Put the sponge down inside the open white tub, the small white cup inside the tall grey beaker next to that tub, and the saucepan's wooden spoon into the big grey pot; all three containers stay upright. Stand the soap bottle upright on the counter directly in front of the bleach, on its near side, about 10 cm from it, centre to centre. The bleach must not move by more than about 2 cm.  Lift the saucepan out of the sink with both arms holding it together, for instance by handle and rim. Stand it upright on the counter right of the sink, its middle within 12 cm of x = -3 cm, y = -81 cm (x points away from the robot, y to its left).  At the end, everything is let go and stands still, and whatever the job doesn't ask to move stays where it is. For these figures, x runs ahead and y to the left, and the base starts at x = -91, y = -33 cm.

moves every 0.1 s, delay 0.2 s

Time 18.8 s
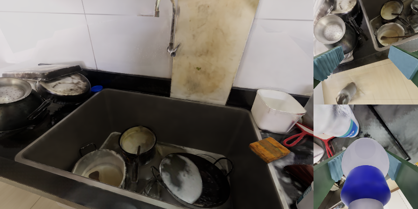C534 R661563310500600499549499413057e663494228 L379553321500583555578534448086e319548284 E500534

R501505500
R500504500
R500503500
R500503500
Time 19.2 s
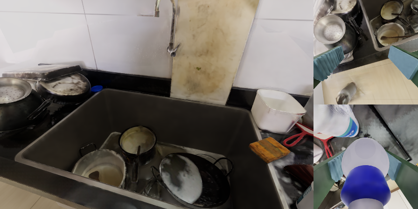C534 R661564310500600499549499413057e663494228 L379553321500583555578534448086e319548284 E500534

R500504500
R501504500
R501504500
R500504500
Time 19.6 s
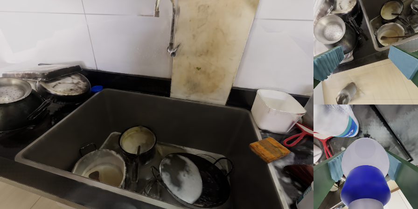C534 R661566310500600499549499413057e664495228 L379553321500583555578534448086e319548284 E500534

R500504500
R501504500
R500503500
hold
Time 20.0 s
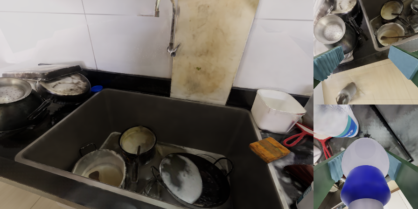C534 R661567310500600499549499413057e664495228 L379553321500583555578534448086e319548284 E500534

hold
hold
hold
R500501500500500500526
R500501500500500500526
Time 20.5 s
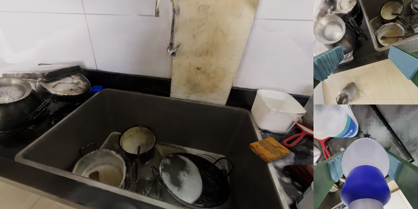C534 R661567310500600499549499413057e664495228 L379553321500583555578534448086e319548284 E500534

R500500500500500500520
hold
hold
hold
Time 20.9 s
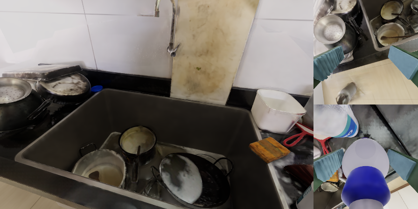C534 R661567310500600499549499413082e664495228 L379553321500583555578534448086e319548284 E500534

hold
R500487500
R501474500
R500459500
R500449500
R488451497
R476457493
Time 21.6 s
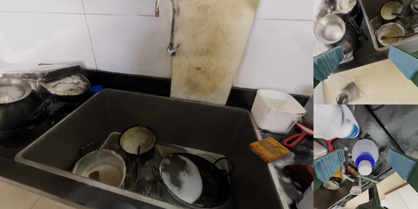C534 R661554310500600499549499413082e660491229 L379553321500583555578534448086e319548284 E500534

R474467492
R476477493
R487489496
R497497499
